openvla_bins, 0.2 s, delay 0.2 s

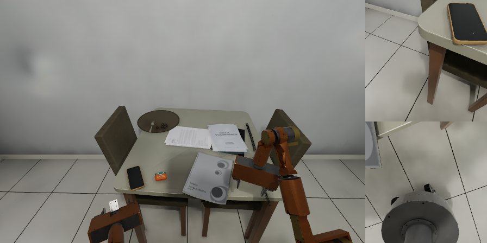R 271 273 700, 4 79 61, 92 21 -34, 83. L -258 335 684, -34 0 94, 91 -23 33, 84. Base. Head 0 32. Camera 760, -1 -84 -54

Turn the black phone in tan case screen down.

128 128 128 128 128 128 253 128 128 128 128 128 128 254 136 128 128 128 128
